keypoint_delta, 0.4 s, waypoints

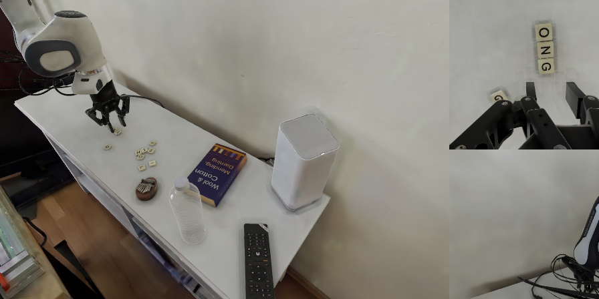R -376 518 660, 0 100 0, 71 0 71, 35. Camera 563, -2 70 72, 100 3 0

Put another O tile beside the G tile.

R587501385489499525509499473
